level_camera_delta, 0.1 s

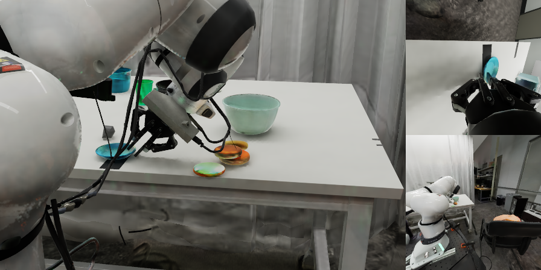R -161 423 1129, -66 74 15, -72 -68 16, 17. Camera 442, 0 33 95, 100 0 0

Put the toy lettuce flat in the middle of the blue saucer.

R502500499500500500505
